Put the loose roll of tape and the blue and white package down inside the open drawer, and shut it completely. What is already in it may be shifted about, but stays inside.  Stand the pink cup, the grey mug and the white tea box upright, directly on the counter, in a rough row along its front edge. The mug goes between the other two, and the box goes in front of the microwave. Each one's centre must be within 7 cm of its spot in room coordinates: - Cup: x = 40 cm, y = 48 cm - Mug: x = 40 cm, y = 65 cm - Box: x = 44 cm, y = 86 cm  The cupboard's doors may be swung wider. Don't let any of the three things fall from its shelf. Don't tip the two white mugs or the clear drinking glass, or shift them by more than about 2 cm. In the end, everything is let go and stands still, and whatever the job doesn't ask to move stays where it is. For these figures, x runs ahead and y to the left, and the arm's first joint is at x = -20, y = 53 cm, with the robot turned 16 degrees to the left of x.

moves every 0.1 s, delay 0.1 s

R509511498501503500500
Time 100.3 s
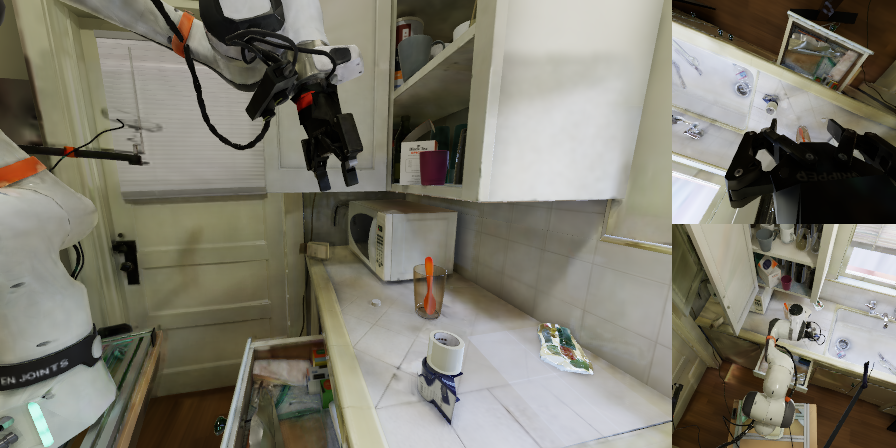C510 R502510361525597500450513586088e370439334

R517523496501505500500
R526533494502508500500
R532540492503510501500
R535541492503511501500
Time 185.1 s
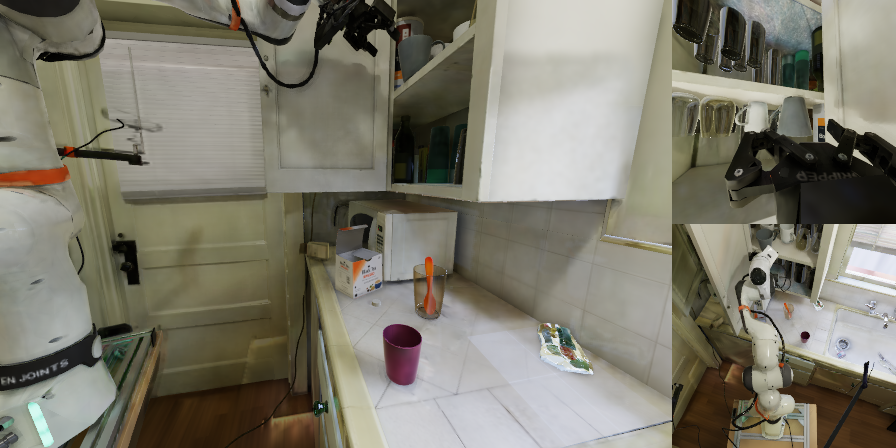C510 R539417439579543543452501588088e399440352

R504495502
R501496500
R499497499
R497499499
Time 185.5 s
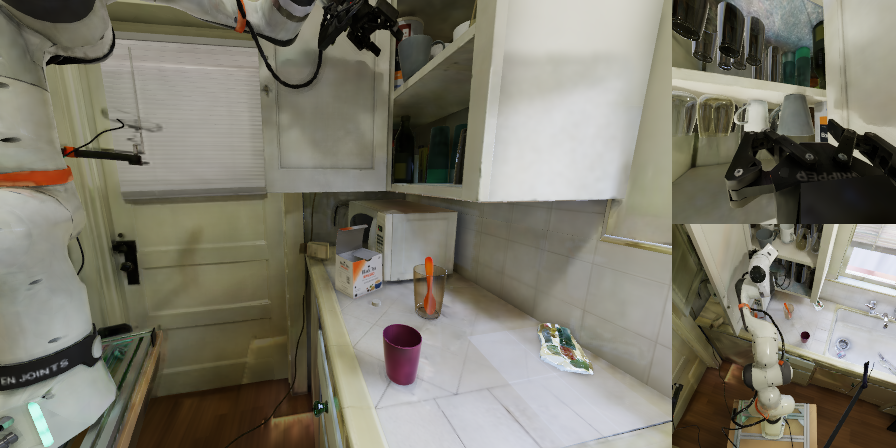C510 R541415440580542543453500588088e401440354

R497501500
R498502500
R498502499
R498502499
R498502499
R498502499
R498502499
R498502499
R498502499
R498501499
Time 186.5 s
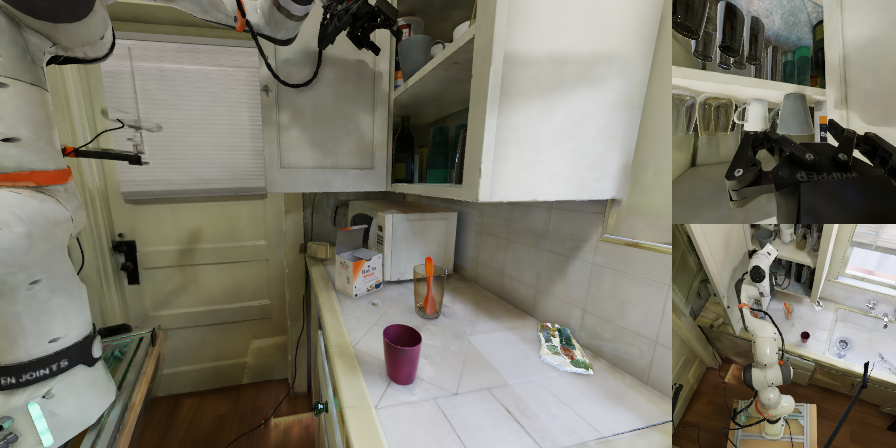C510 R541415440580542543453500588088e401440354

R498501499
hold
hold
hold
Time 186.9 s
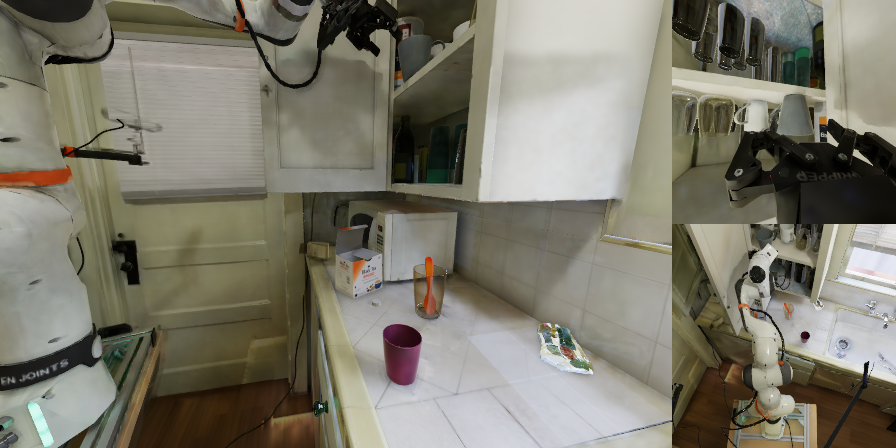C510 R540416440580542543453500588088e400440353

hold
hold
hold
R509509506500500501500
R518519510500501501500
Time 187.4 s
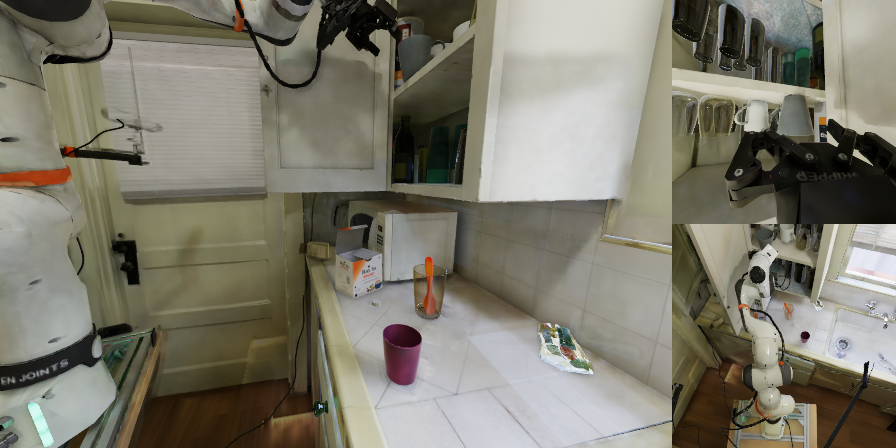C510 R540416440580543543453501588088e401440354

R530522517
R538519521500501501500
R541511523
R541501522
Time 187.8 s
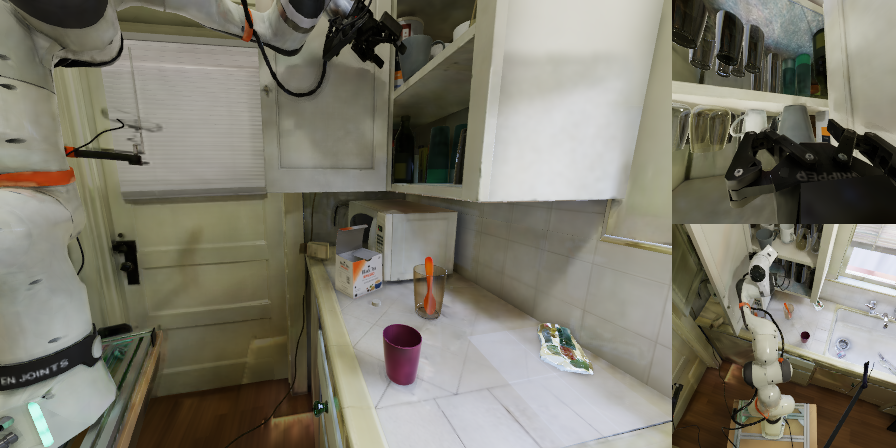C510 R546424443578546542453500588088e405442357

R537496519
R533493515
R528493512
R524494510
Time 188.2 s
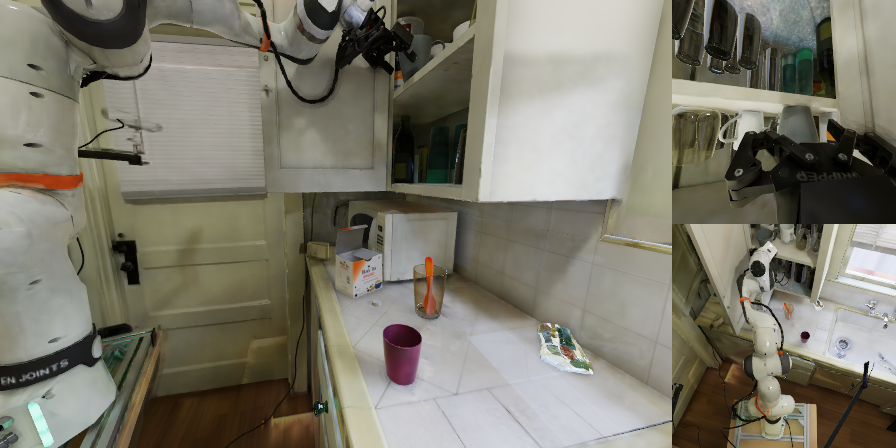C510 R553425448579545542453500588088e412445361

R521494508
R519495507
R519495507
R518496507
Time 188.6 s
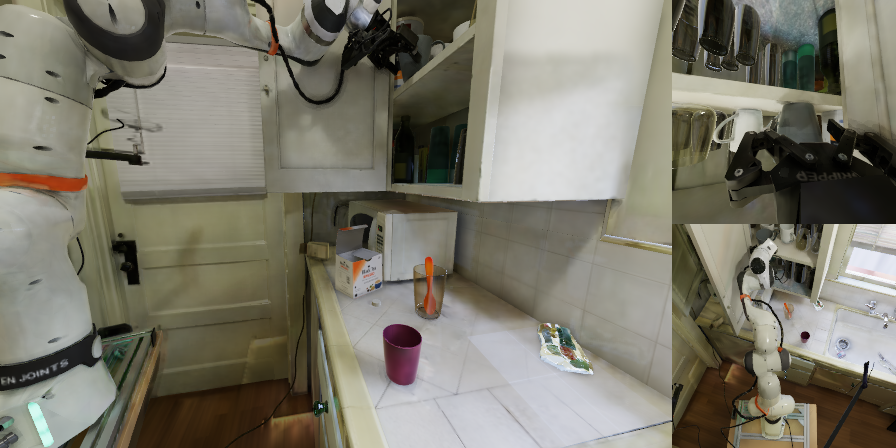C510 R557425449579545541454500589088e417448364

R516496506
R514497505
R511497504
R509497502
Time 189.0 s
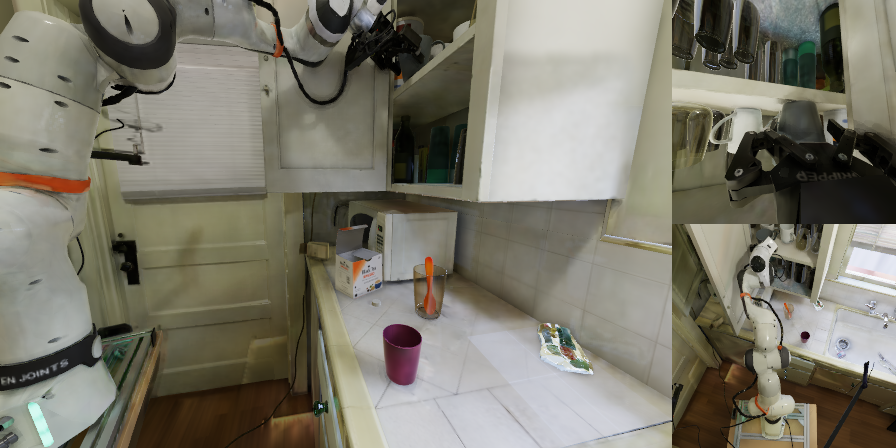C510 R559425451580544541454500589088e419450366

R508497502
R507497501500500500460
R506496502501500500460
R504495502501500499460
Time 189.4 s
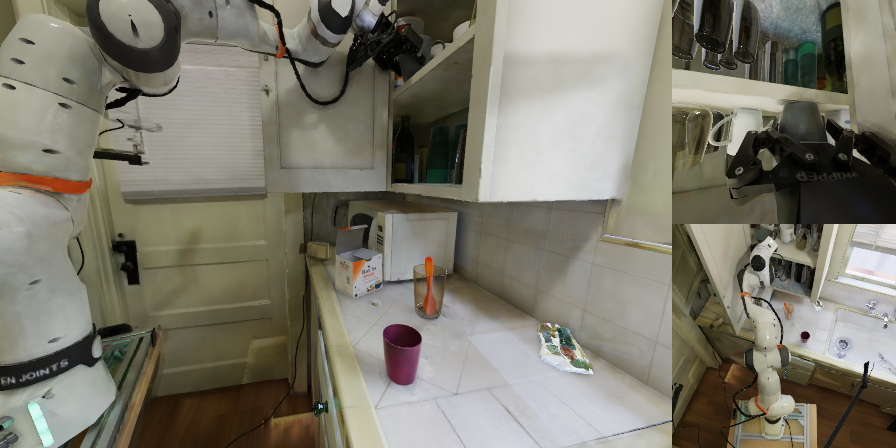C510 R560425451580545541454500589075e421451366

R502495502501499499460
R500495501501499499460
R499495500500499499460
R498495499
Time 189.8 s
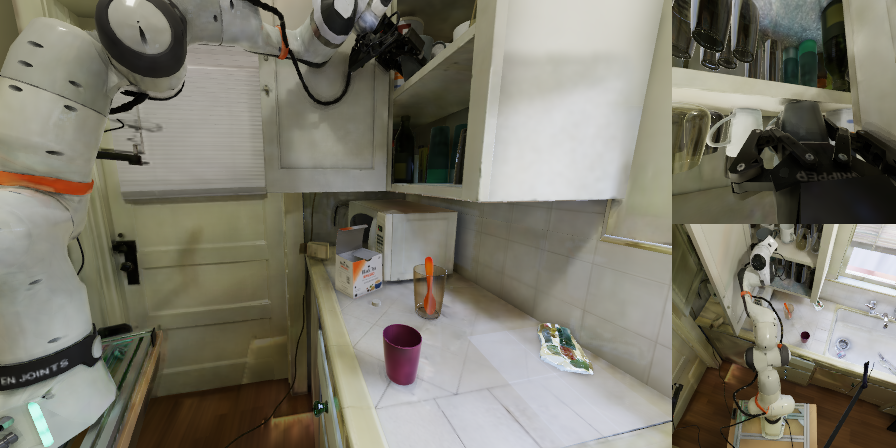C510 R561425451579545541454500589075e422452367

R498495499
R498495499
R498496499
R499498499
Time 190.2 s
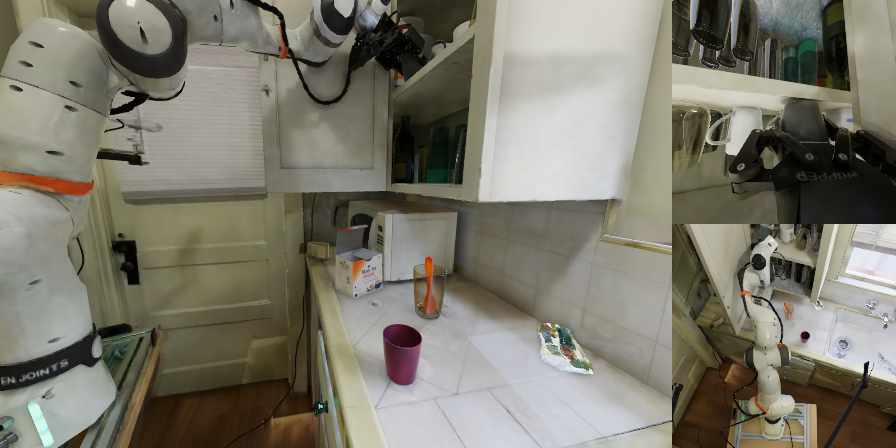C510 R561424451580544541454500589075e422452367

hold
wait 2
R490491494
R481482488501501500490
R469483480
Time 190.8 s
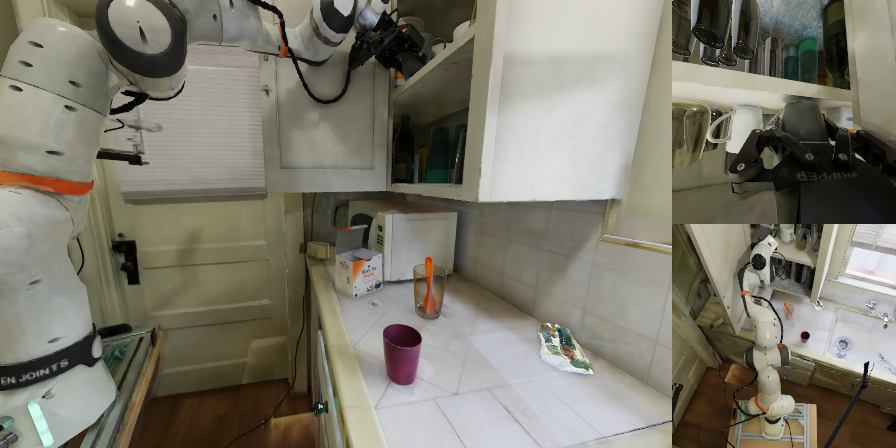C510 R560422450580543542454500589075e420450366

R459490473500502501490
R454500470499503502490
R451507468499503502490
R450511467500504501490
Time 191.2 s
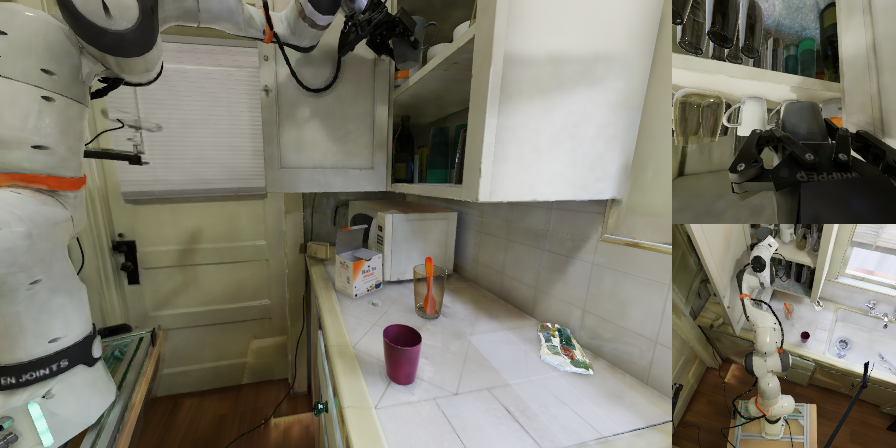C510 R551416444580544541454501589075e411445360

R451513467500504501490
R454522466500506500490
R456529466500508500490
R459535467501510500490
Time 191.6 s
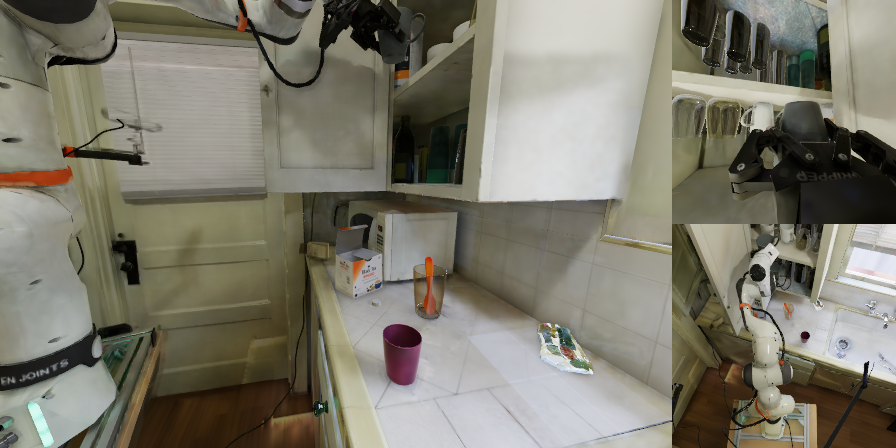C510 R540418435581545537458501591075e398440352

R468544472501511499490
R476550476501512499490
R483555480501512498490
R487545487501510498490
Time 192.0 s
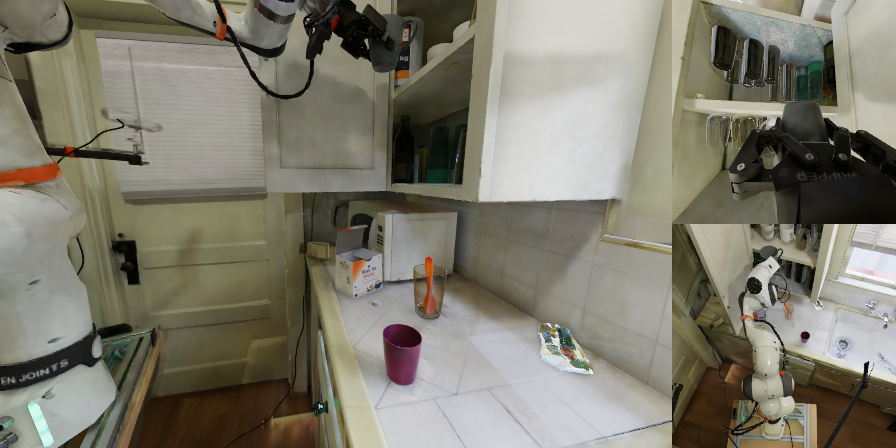C510 R534429427584546528469500595075e389438346

R489544489501510498490
R490543488501510498490
R491546487501511497490
R491537490501509497490
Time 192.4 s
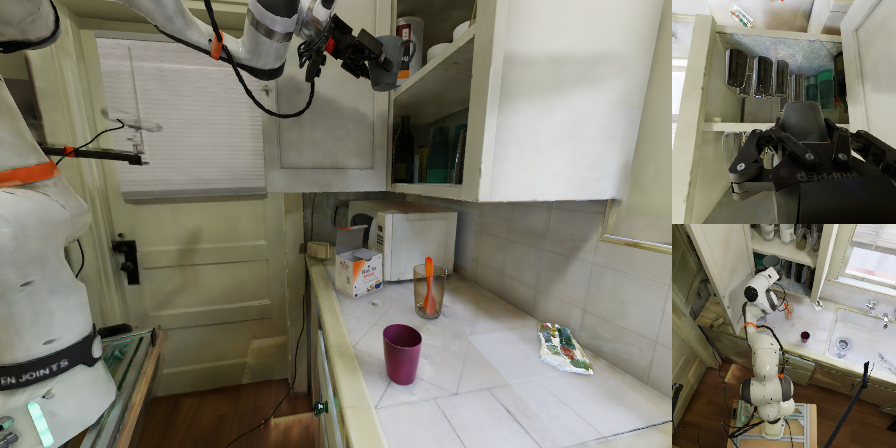C510 R534442423587546519479500598075e385438345

R491539490500509497490
R491541490500509497490
R492545488500511497490
R492537491501508497490
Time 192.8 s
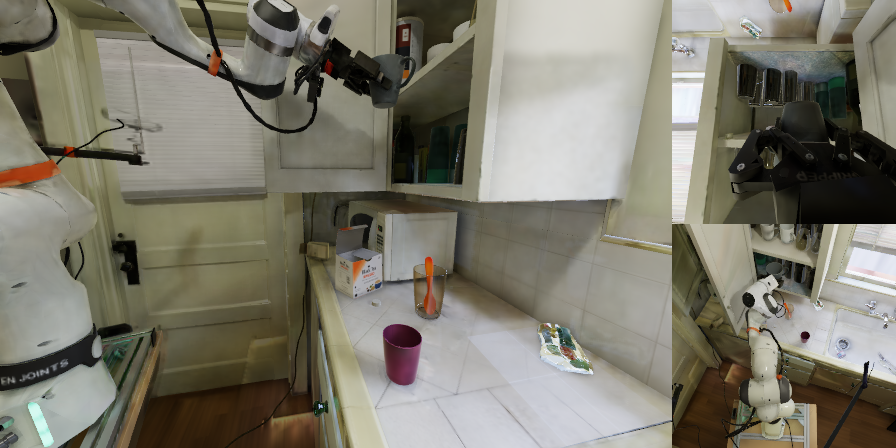C510 R534454419588546509489500599075e383438346

R491539490501508497490
R491540489500508497490
R491545487500509497490
R491537490500507498490
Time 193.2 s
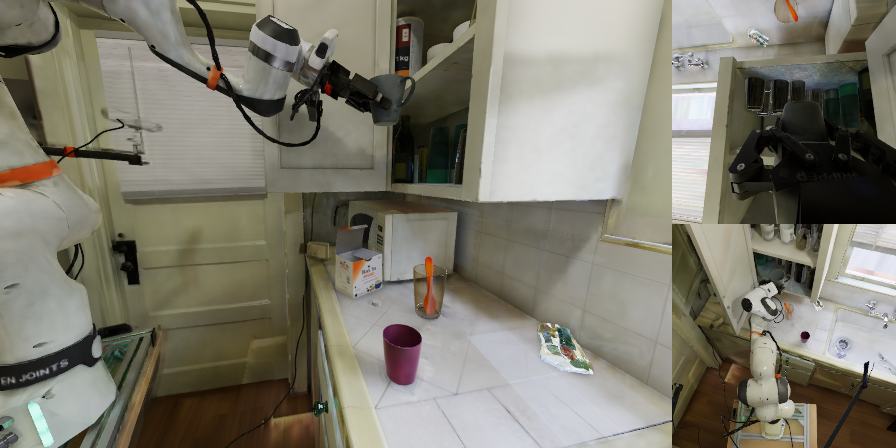C510 R534465416589546502498500600075e382438347

R491539489500507498490
R491540489499507498490
R491546487499508497490
R492538490499507498490
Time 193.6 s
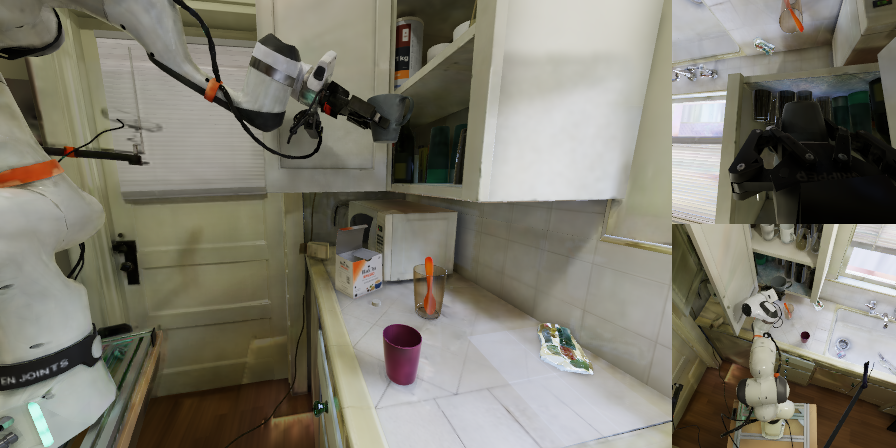C510 R534476413589546496505500600075e382438348

R493540490499506498490
R494541490499506498490
R494546488499507497490
R494539491499506498490
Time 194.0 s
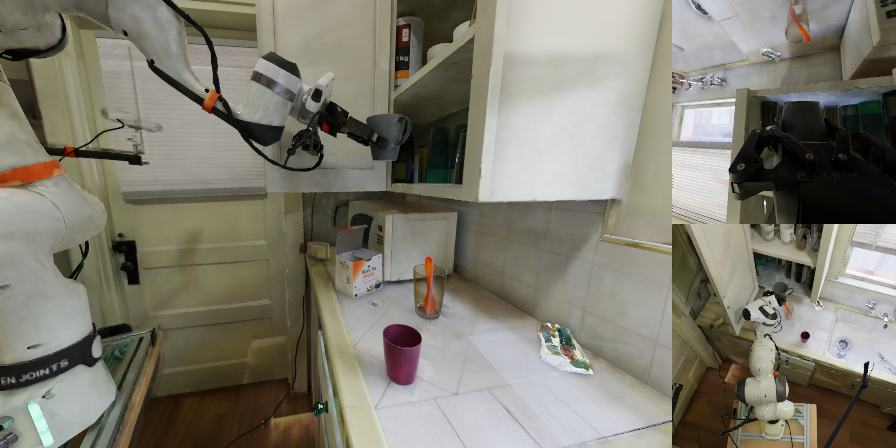C510 R533488409588546490511500599075e383438349

R493540491499505498490
R493541491499504498490
R493546489499504497490
R493538491499504497490
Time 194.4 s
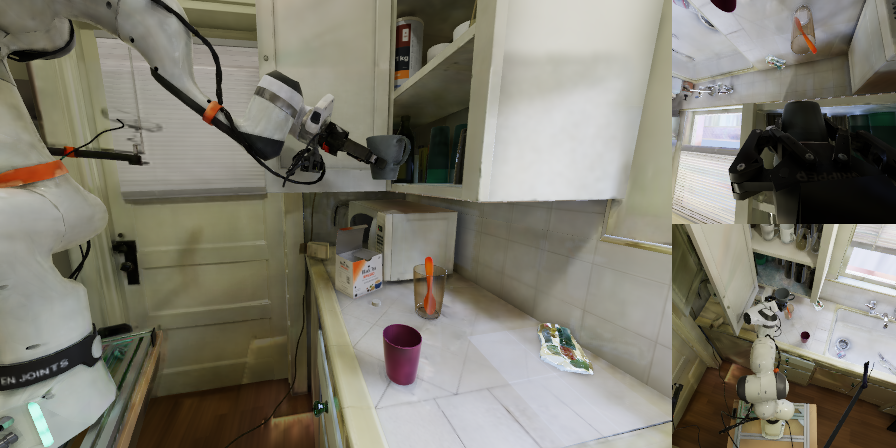C510 R533500406587546486516500599075e386438351

R493540491499504498490
R493541492499503497490
R493545491499503497490
R493538492499502497490
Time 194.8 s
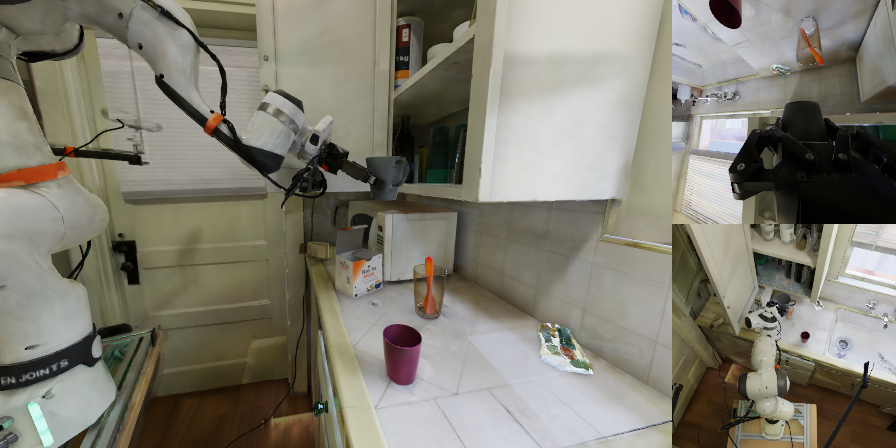C510 R532512404587546482520500598075e389438352

R493539493500503498490
R492540493500503498490
R491545493499503497490
R492537495499502497490
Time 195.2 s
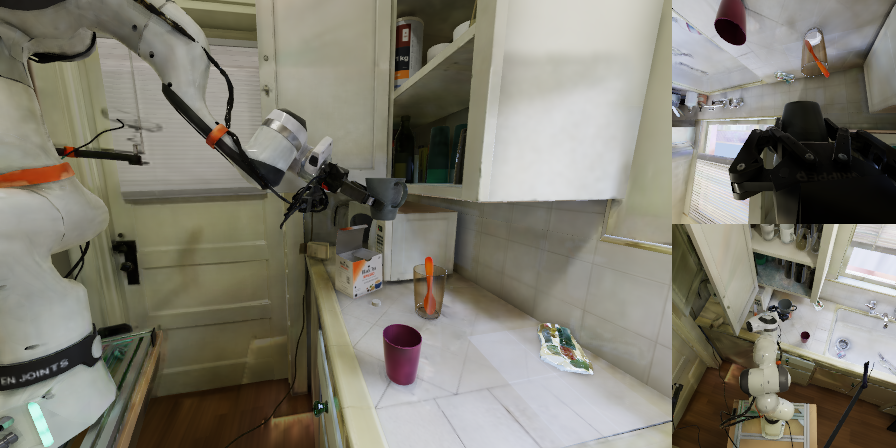C510 R531523401586547478525500597075e394439353

R491539497499502497490
R491541498500502497490
R490545498500502497490
R490537500
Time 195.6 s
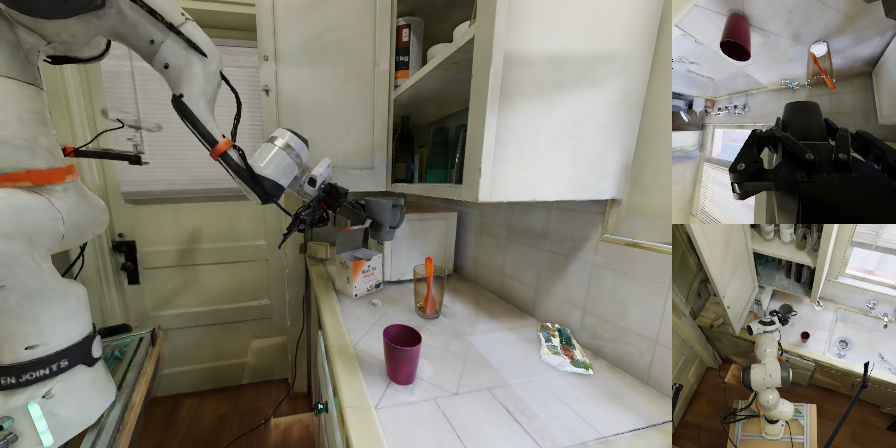C510 R531535399585547475529500596075e400440354

R490539502500501497490
R489540503500502497490
R488544504499502497490
R488536505499501497490
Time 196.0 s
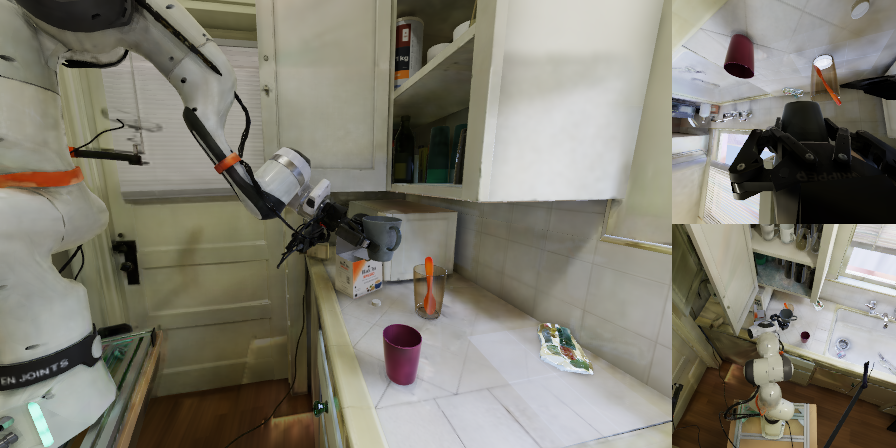C510 R529548398583547471533501594075e407442356

R489538506500501497490
R489539506500501496490
R489543507500501496490
R491535508501500496490
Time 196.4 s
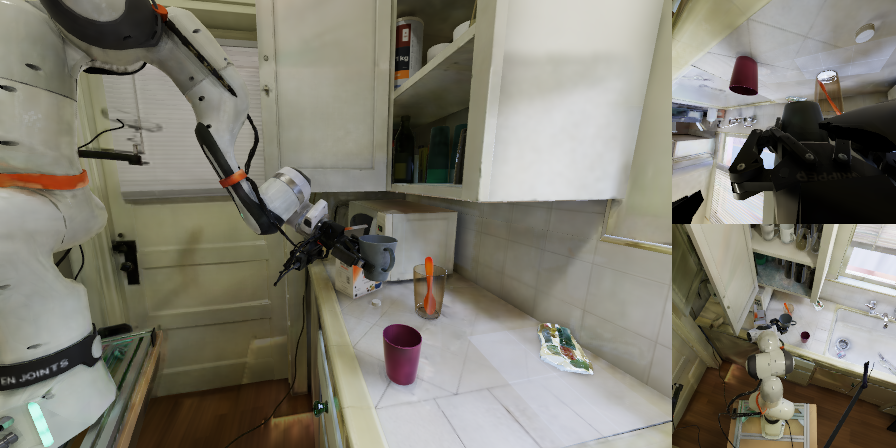C510 R527560397582547467537502593075e415446358

R493536509501499497490
R495537509501499496490
R496540509501499496490
R496535509501499497490
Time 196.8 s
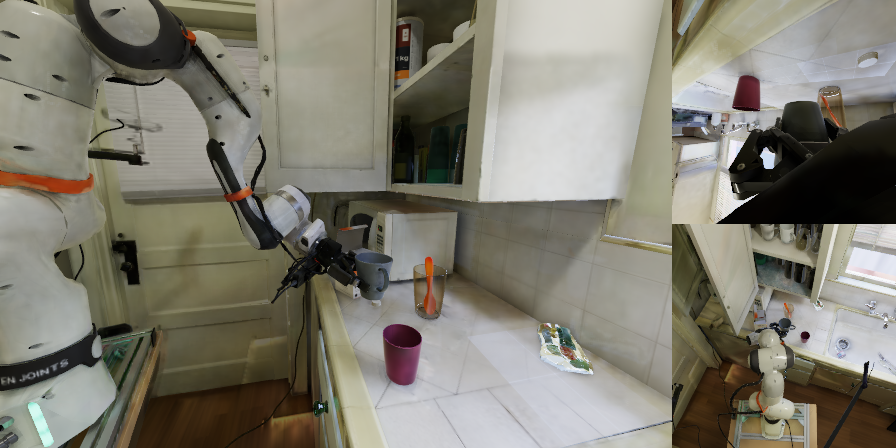C510 R525571397581547465539502592075e422450361

R498532509501498497490
R500527509501498497490
R500523508501497496490
R499519508502497496490
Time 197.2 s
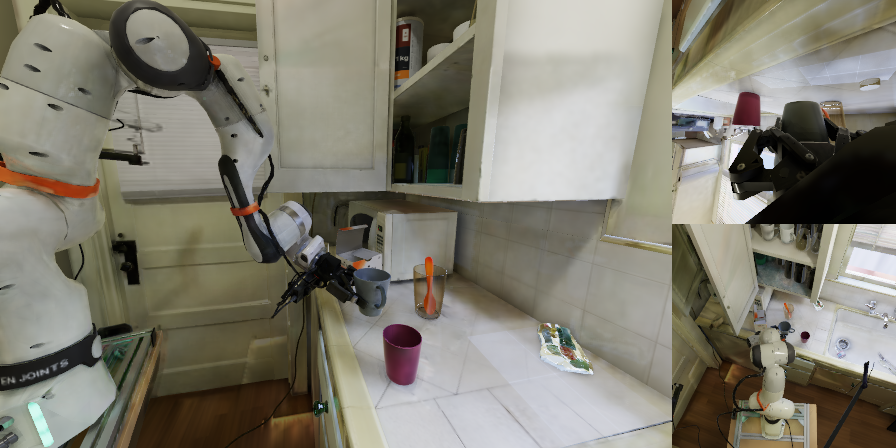C510 R524581397580547463540503592075e429455364

R499516508502497496490e514511502
R499512508502497496490e511509500
R498510508502497497490
R498509508502497497490
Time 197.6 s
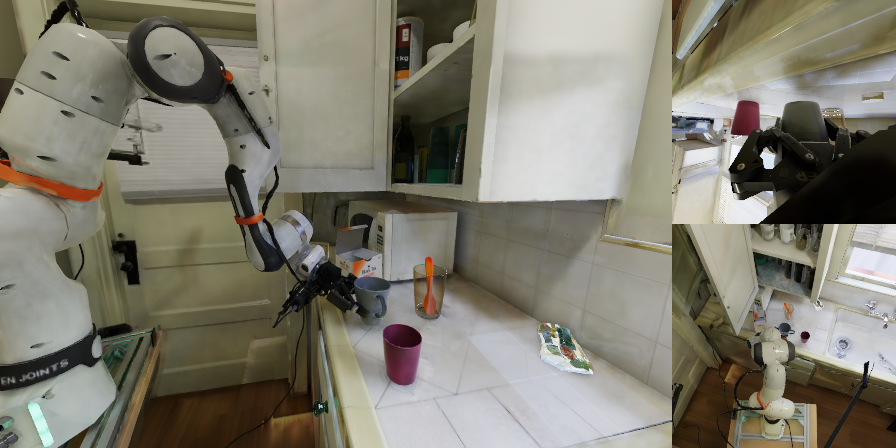C510 R525586397581546463540503592075e433458365

R497508508502497497490
R497507508502497497490
R497505508502497497490
R497502508502497497490
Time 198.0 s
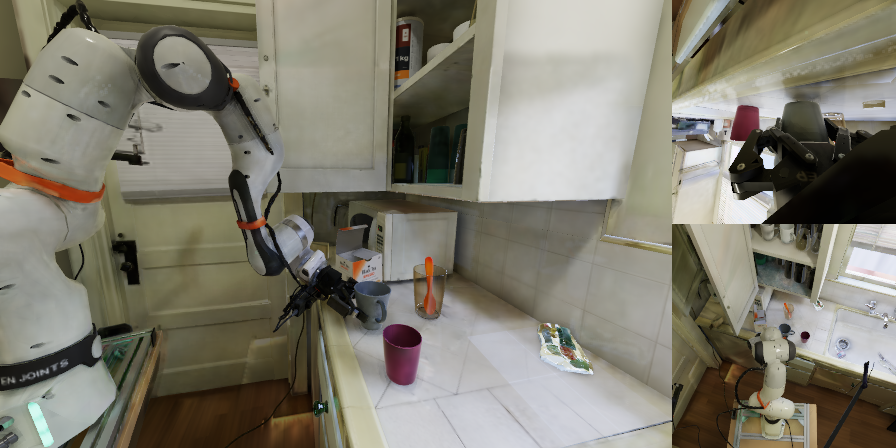C510 R525589397581546463541503591075e435460365

R497500508502496497490
R496498509502496497490
R496498508502496497490
R496498508502497497490
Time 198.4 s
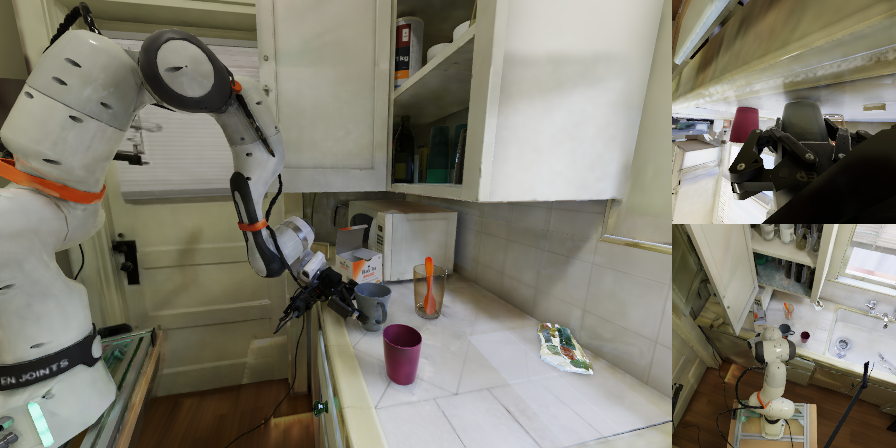C510 R525590398581546464540502592075e436461365

R495499505502497498490
R495499502
R496499499
R497498497
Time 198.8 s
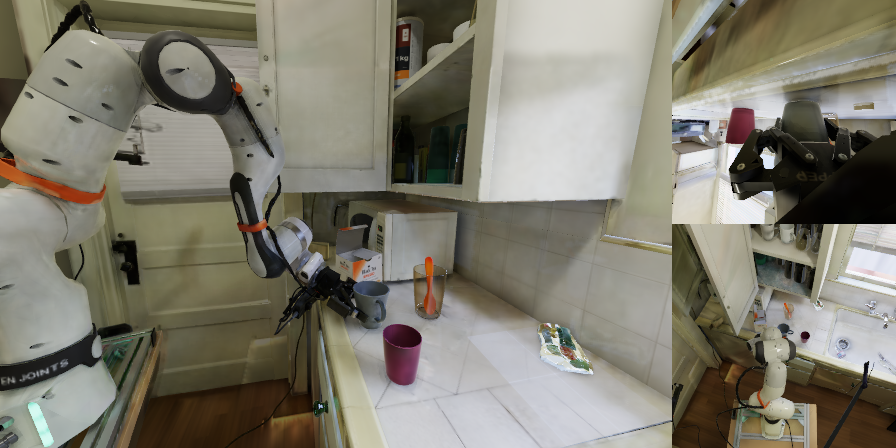C510 R524590400583545466538500593075e436461365

R498498498
R498498498
R498498499
R499498499
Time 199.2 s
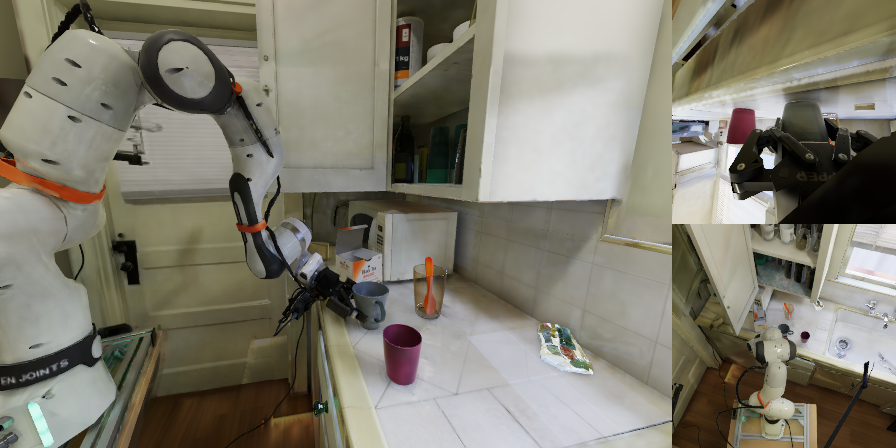C510 R524590399583545467537500593075e436461365

R499498500
R500498500
R500498500
hold
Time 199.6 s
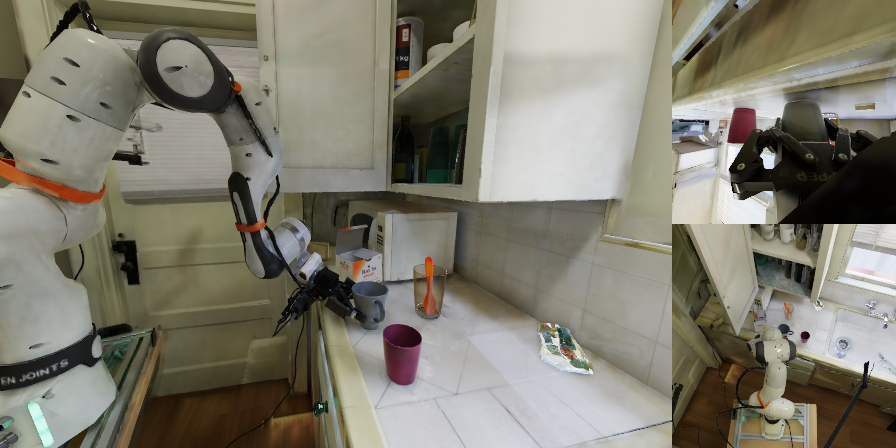C510 R524589399583545467537500593075e435460365

hold
hold
hold
hold
R500501501500501500514
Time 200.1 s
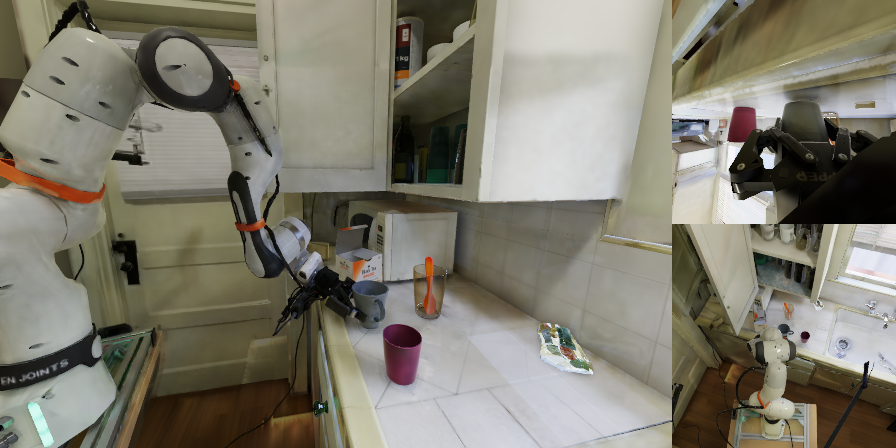C510 R524589399583544467537500593075e435460365

R500501501500501500513
R500501501500501500513
R500502500500501501507
R499504500
